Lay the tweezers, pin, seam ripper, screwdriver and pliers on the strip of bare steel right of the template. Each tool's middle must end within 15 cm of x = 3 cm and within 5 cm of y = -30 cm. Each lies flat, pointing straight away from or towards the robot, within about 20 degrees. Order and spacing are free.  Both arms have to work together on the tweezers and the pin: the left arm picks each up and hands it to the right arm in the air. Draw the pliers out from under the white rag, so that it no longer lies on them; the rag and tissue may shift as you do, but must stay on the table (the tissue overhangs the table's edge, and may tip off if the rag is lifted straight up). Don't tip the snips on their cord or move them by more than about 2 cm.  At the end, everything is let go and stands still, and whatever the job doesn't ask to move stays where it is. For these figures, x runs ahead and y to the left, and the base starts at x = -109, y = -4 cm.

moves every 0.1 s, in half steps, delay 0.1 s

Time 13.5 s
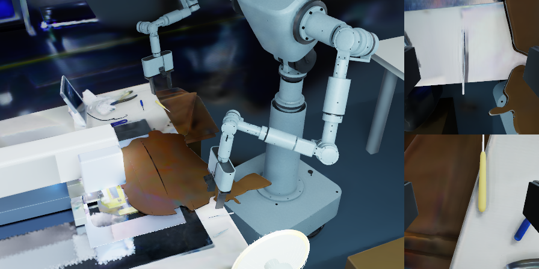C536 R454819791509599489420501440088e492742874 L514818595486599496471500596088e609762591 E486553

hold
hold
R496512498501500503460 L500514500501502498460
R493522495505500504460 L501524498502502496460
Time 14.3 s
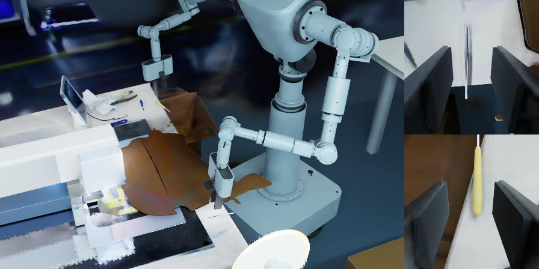C536 R452824789505600493420500440035e491746871 L515825594491600497473500596031e608762591 E485553

R498516495502500501500 L501516498500502496500
R495524496505500504500 L501526498501504494500
R494526493505500504500 L499528497502504495500
R495524491505500504500 L502526496502502495500
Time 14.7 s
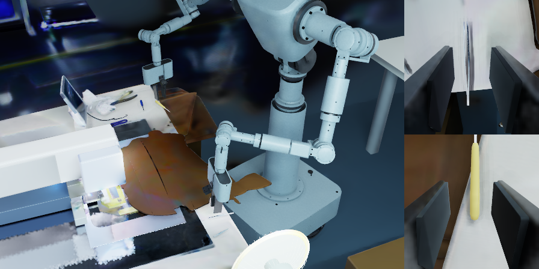C536 R451829789503600496420500440034e492750868 L515830594495600498475501597030e606762592 E485553

R494524493 L502526496501502494500
R498516495502500501500 L499518497
R499518497504500502500 L498516499501502498500
R496524494503500503500 L501522498502502496500
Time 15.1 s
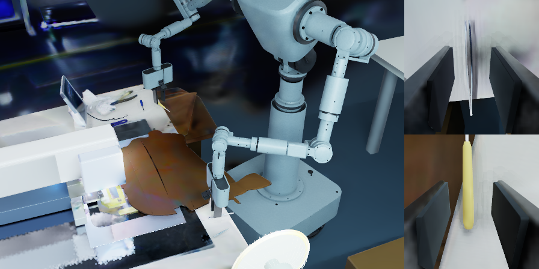C536 R450833788501600498420500440034e492753865 L515835593498600499476501597030e604761592 E485553

R497516497 L501516498
R501508498 L500508500
R500510500 L499510502
R500510500 L500510500
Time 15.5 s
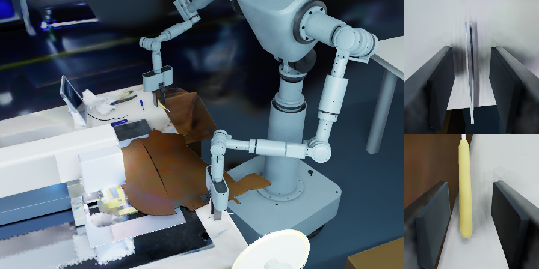C536 R450837787500600499420500440034e492754864 L515838593499600499476500597030e603761593 E485553

R500508500 L500508500
R500504500500500500467 L500504500500500500471
R500500500500500500467 L500500500500500500472
R500500500500500500485 L503500503500500500489
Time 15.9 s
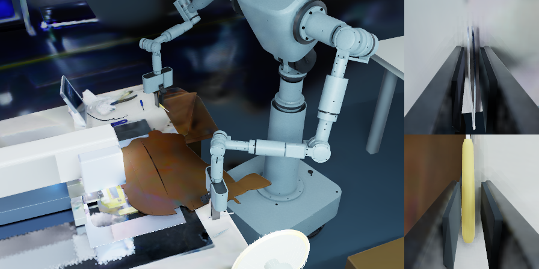C536 R450838787500600499420500440012e492755864 L514838592499600499476501597009e602761593 E485553

R500500500500500500492 L502496501
R500500500500500500492
R500500500500500500492
R500490500 L500490500
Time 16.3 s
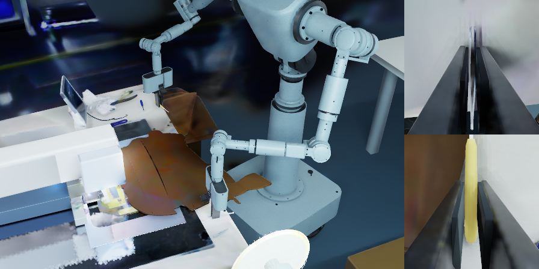C536 R450838787500600499420500440009e492755864 L514838593499600499477501597006e603761593 E485553

R500480500 L500480500
R499478497 L496476505
R495476491 L494474508
R494474489 L494474508
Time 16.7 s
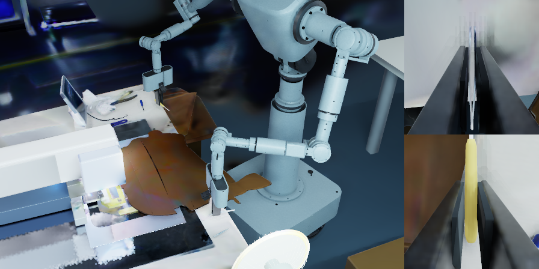C536 R450835787500600500420500440009e491754864 L515835594499600499477501597006e602761593 E485553

R494474489 L494476508
R493474490 L491474509
R493480490 L494480508
R495492496 L497492503
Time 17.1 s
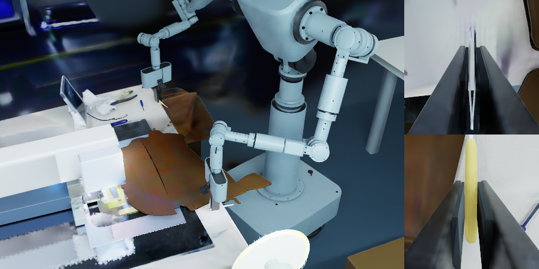C536 R449829785500600500420500440009e489755862 L514829595499600499477501597006e601760592 E485553

hold
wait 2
R492500494499504502492e500508491
R470498478498518505492e501524472
R444494460495536511492e504542447
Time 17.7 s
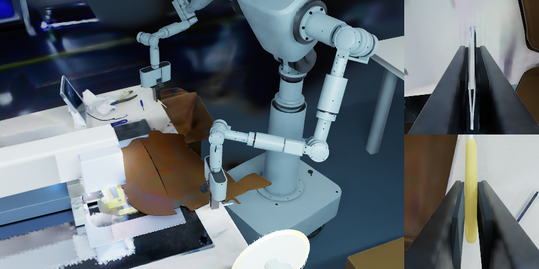C536 R447828783499600499418498443009e489756860 L513829595499600499477501597006e601760592 E485553

R421492445491552516492e507556424
R410490436489564515492e511564402
R411488434486574511492e512568379
R419486431483584508492e517564363
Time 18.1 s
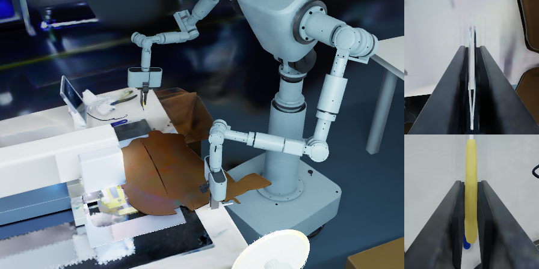C536 R429826772486599497402486484009e491768842 L513829596499600499477501597006e601760592 E485553

R435492434483588503492e518554351
R457498435486588498492e519540342
R482506437487586490493e520526341
R502512435489580486493e522512346
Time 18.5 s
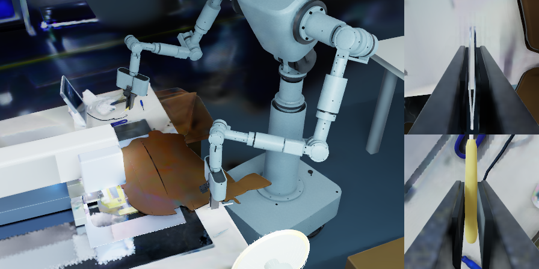C536 R416826760483598498415486551009e495778811 L513829596499600499477501597006e601760593 E485553

R520514435492572483492e524500357
R535512437495560482492e524490377
R538510444497548483492e520486401
R535508454498532486492e516486428
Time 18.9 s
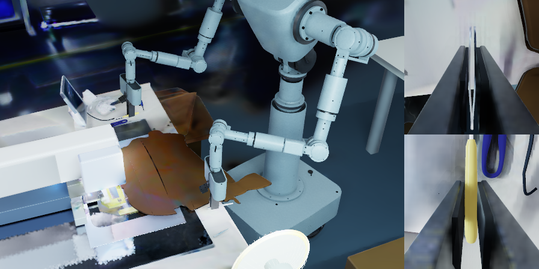C536 R420828749494600500452497588009e499779783 L513829596499600499477501597006e601760593 E485553

R521504472500518491492e510490458
R507500488499506497492e503496484
hold
hold
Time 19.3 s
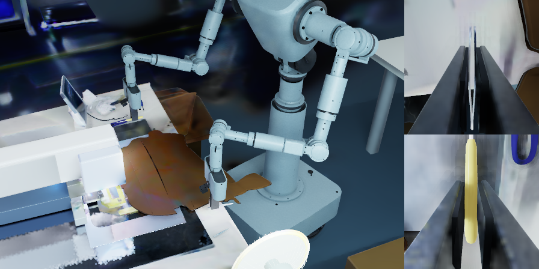C536 R424829744499600500463500593009e501777774 L513829596499600499477501597006e601760593 E485553

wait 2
R500512500 L498490504500486500496
R502524501 L497482507500470500496
R502518501 L495488507502480501496
R503518499 L495486507502480501496
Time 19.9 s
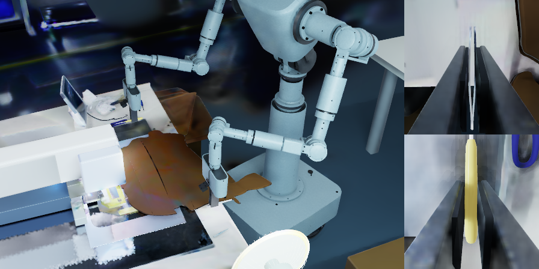C536 R423831744499600500463500593009e502777775 L513826596499600499465501594006e599761594 E485553

R503524499 L497480507500468500496
R502518501 L495486507500480500496
R502512501 L495490507500480500496
R500512500 L498488505500466500496
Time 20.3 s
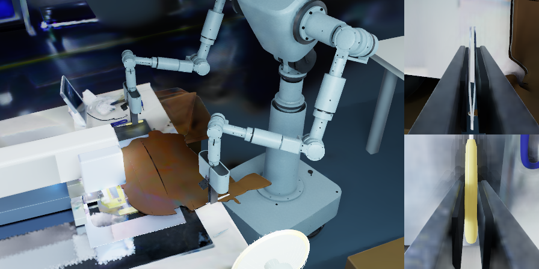C536 R423835744499600500462500593009e503778775 L512823598499600499449501586005e598762597 E485553

R500508500500500500520 L497490507502464501496
R500502500500500500520 L498492505500464500496
R500500500500500500509 L498490505500464500496
L498490505502464501496
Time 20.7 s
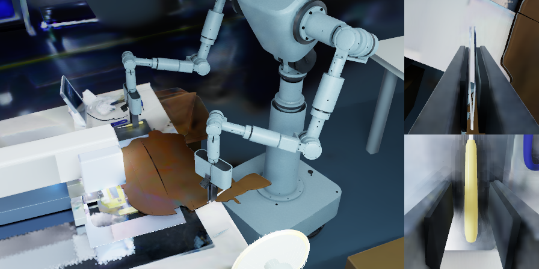C536 R423837744499600500462500593028e503778775 L511821598500600499427501568005e596764601 E485553

L498492505500464500496
L498492505500464500496
R500490500 L494484508502466501496
R500478500 L493478510500468500496
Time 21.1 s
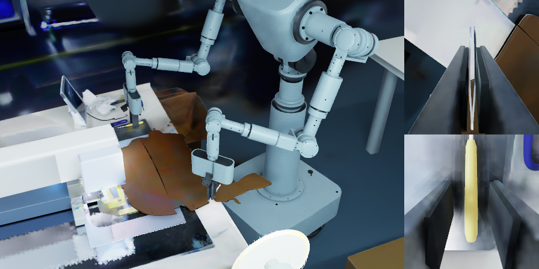C536 R424837744499600500462500593028e503778775 L511818599500600499411500545005e594765606 E485553

R500484500 L494484508500480500496
R504484495500500500508 L494484508500482500496
R506478492500500500508 L496478509500472500496
R504480491 L494480508501478503496
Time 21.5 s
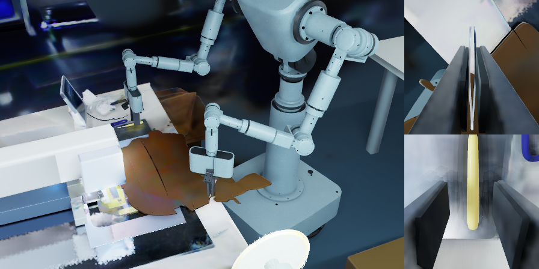C536 R425833744500600500463500593035e503777775 L510814601500600499403501526005e592766610 E485553

R503480493 L494480508502478501496
R504476491 L494476508500472500496
R504480491 L494480508500478500496
R502492496 L498492505500492500496
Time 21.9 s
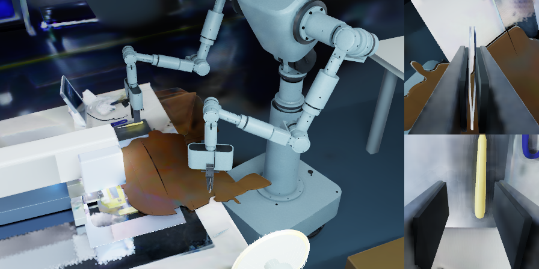C536 R426829742500600500462500593036e503777773 L509810603500600499400500508005e589766614 E485553

hold
hold
hold
R508496471497490501500e504498491
R534480395489466506500e522496475
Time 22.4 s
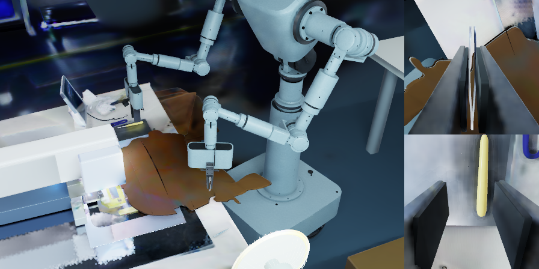C536 R426828741500600500461500592036e504777772 L509809603500600499400500505005e588766615 E485553

R573456305476436514500e544492456
R619426240465412520500e561488442
R665396216459402523500e569482437
R605434341476444514500e540488463
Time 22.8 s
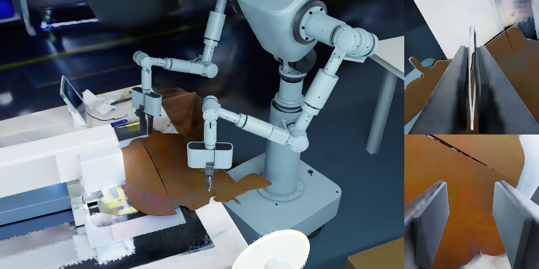C536 R446816696494597477419509558036e512775763 L509809604500600499400500505005e588766615 E485553

R621422355476446514500e540486465
R678380308463424523500e555480456
R684378332464430521500e552480462
R617424409479458513500e531488479
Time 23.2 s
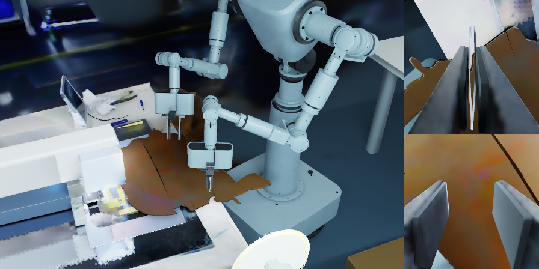C536 R479795657499588453401504509036e523772755 L509809603500600499400500505005e588766615 E485553

R544472469491486505500e512496492
R507494494
hold
hold
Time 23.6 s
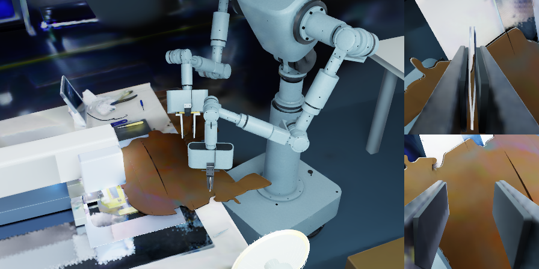C536 R489787649502585447400500497036e526770752 L509809603500600499400500505005e587766616 E485553

hold
L484494521502498501496e485496509
L450476574503494499496e450482528
L418452625503492499496e416464550
L407434649500494500496e403450564
L421432638497494501496e413448562
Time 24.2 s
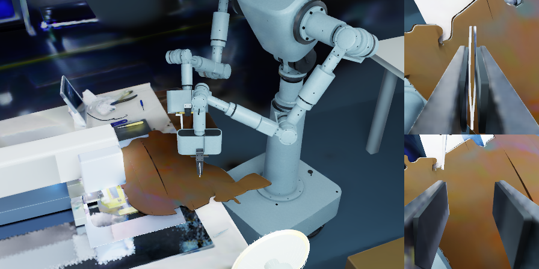C536 R489787649502585447400500497036e526770752 L497803622500600501400500499005e577761622 E485553

L448450591e444464541
L479478537e477484516
L498496505
hold
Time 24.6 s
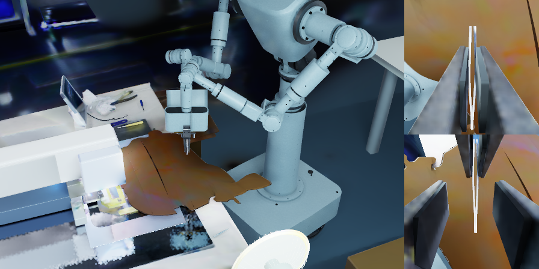C536 R488787650502585447400500497036e526770752 L488794639500600500400500498005e566754630 E485553

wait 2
L501488503
L502478505
Re457510514 L502474505e493486475
Re444514519 L502476505e493484466
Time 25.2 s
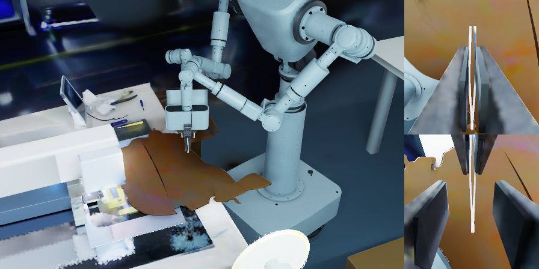C536 R489787649502585447400500497036e525770752 L489791639500600500400500498005e565754630 E485553

R495502502 L503480499
L501484503
R502500501501500498464e463506510 L499492502
R502500501501500498464e462506512 Le499496487
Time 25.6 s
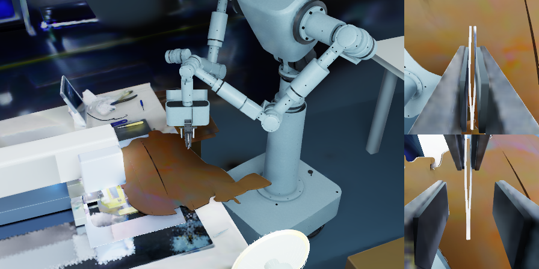C536 R488787650501585447400500497027e520772754 L489788639500600500400500497005e564752626 E485553

R497502501500500500483 Le502496486
hold
hold
hold
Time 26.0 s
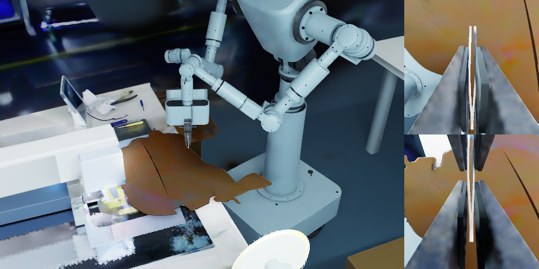C536 R488787650502584446400500497005e517772755 L489787640500600500400500497005e564751625 E485553

L500500500500500500520
L500500500500500500520
L500500500500500500508
hold
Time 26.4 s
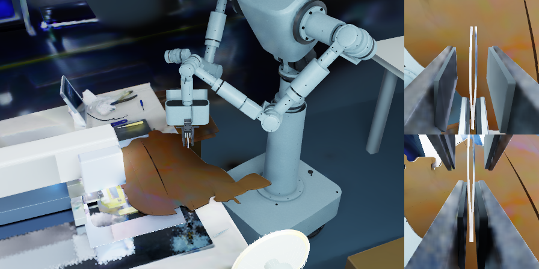C536 R488787650502584447400500497005e517772756 L489787640500600500400500497025e564751625 E485553

hold
hold
R499490506 L502490496500500500534
R499480513 L502478490500500500534
R499476513 L499474488500500500517
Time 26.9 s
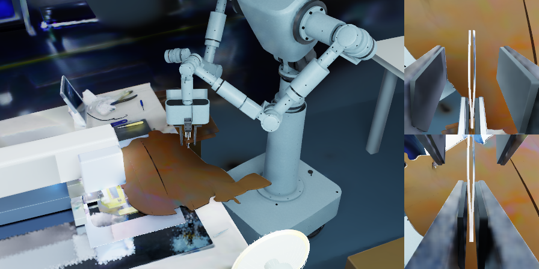C536 R489787651502585447400500497005e516772756 L489786639500600500400500497051e563750624 E485553

R499476513e467500505 L499474488e492482473
R499476513e460502506 L500474489e494480469
R496478514 L500474485
R499488506 L499486493
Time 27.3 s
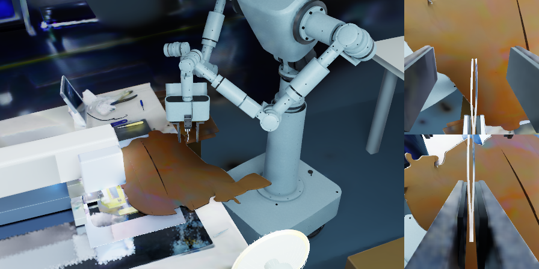C536 R488781654502585447400501497005e511772756 L489780637500600500400500498059e562747620 E485553

L499496497
hold
hold
R475512502502508501496e494502504
R406546509503532497496e479506517
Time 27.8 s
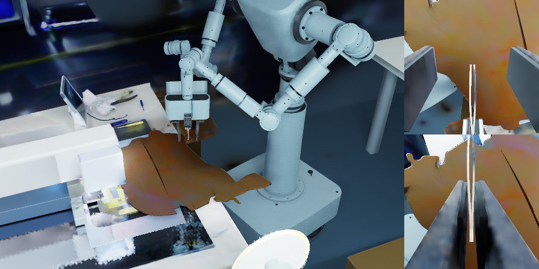C536 R488781654501585447400500498005e510773757 L489779636500600499400500498059e561746620 E485553

R323586529505558493496e463512534
R256620567506578492496e451514551
R218636613506590496496e444514563
R213638659506592501496e441510568
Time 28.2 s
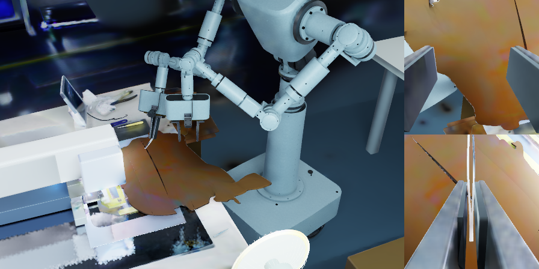C536 R445800663480586453411504546005e502774764 L489779636500600500400500498059e562746620 E485553

R341578602504550502496e467506540
R358566612501546503497e470502539
R308580662499564506496e460502552
R332572671503556508497e460500550
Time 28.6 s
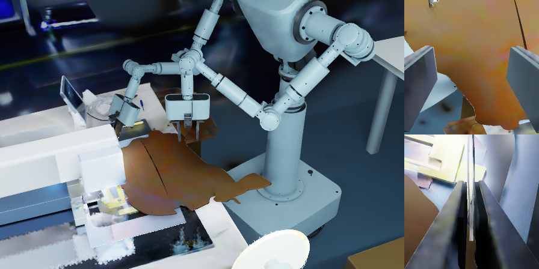C536 R400820692458586470444502583005e493776774 L489779636500600500400500498059e562746620 E485553

R404540606500532504497e477500531
R468514538499512502496e491500511
R495502507
hold
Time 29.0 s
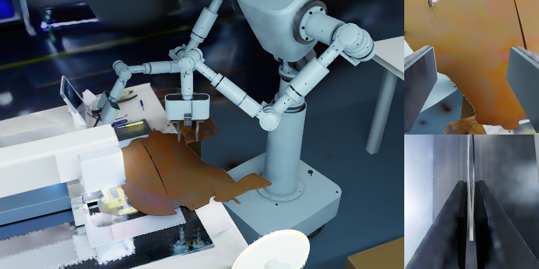C536 R382828712450585481464500593005e488776781 L489779636500600500400500498059e561746620 E485553

hold
hold
R502512501
R502524501
R502528501
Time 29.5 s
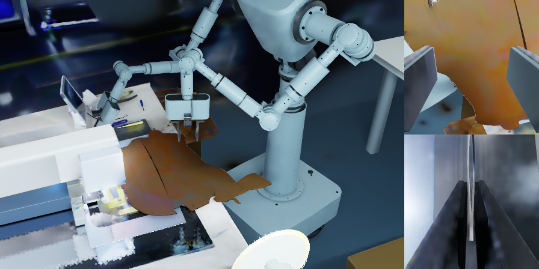C536 R382828711450584480463500593005e489776781 L489779636500600500400500498059e561746620 E485553

R502528501
R502522501
R502516501
R500514500
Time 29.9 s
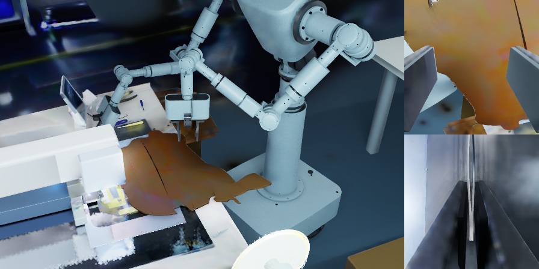C536 R382833712450584480463500593005e489776781 L489779636500600500400500498059e561746620 E485553

R501508498500500500518
R500502500500500500518
R500500500500500500507
hold
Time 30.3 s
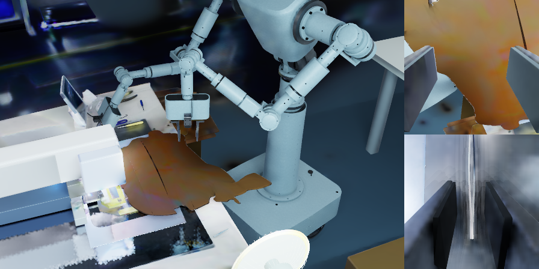C536 R382835711450584480463500593022e490776781 L489779636500600500400500498059e561746620 E485553

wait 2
R500488500
R500476500
R501472503500498500534
R505474509500498500534
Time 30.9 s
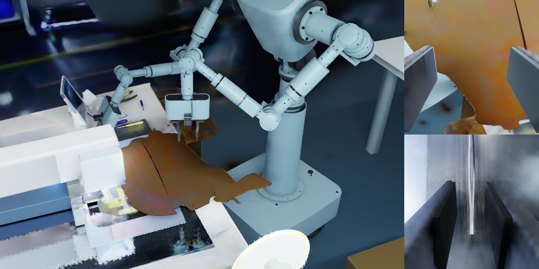C536 R383833712451585480463500593031e490776782 L489779636500600500400500498059e561746620 E485553

R505476509500500500516e508502497
R505476509e509502495
R505474509
R502486505
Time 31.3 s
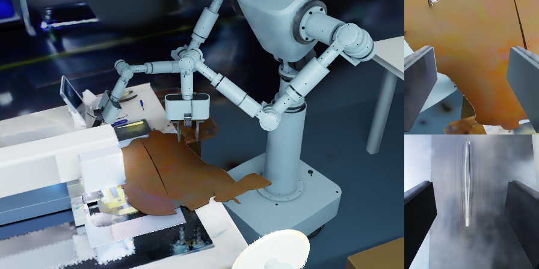C536 R384827713450585480463500593057e491777782 L489779636500600500400500498059e561746620 E485553

hold
hold
hold
R500502504502498501500e498500505
R498502519504492502500e492502523
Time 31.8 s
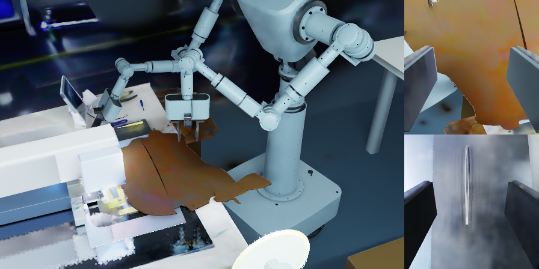C536 R384826714450584480463500593057e490777783 L489779636500600500400500498059e561746620 E485553

R495502535508484501500e484502546
R494504552512476503500e476502568
R497504566514468502500e473498591
R504504579517462501500e467492608
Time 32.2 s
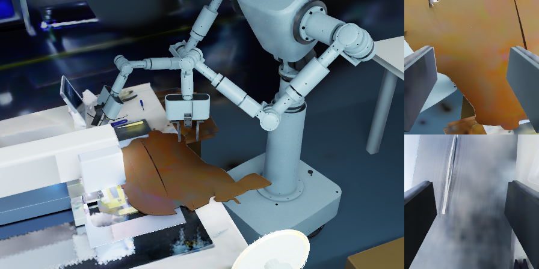C536 R384826722453585478449494586057e487777794 L489779636500600500400500498059e562746620 E485553

R512506591519454502500e469484624
R526508599522450499500e472474632
R538508607523448497500e472460636
R549508612524444495500e475448640
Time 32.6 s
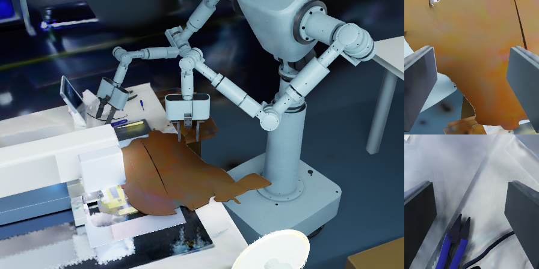C536 R389828740462589475421483559057e480772820 L489779636500600500400500498059e562746619 E485553

R562508615524444491500e479438635
R572502618523444488500e484428629
R580500616521446487500e488420620
R581496613517450486500e491416608
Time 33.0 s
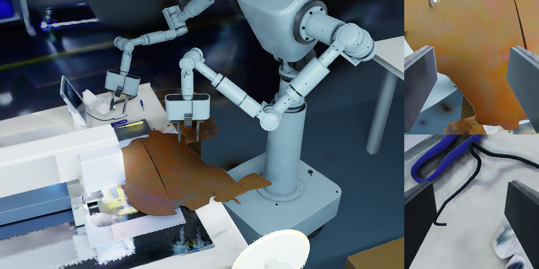C536 R404829763480595477403484516057e476759847 L489779636500600500400500498059e562746619 E485553

R578492605516456483500e493420589
R570490593514464484500e494426572
R561488575510472487500e498436558
R545490557507480490500e500452539
